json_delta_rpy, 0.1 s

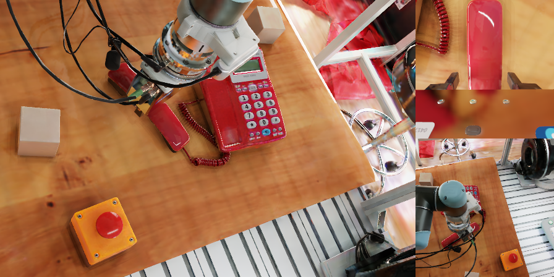R 496 -12 40, 1 0 -100, 37 -93 1, 70. Camera 803 -373 762, -24 50 -83, 38 84 39

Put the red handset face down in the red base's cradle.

{"arm": {"grip": 0.62}}
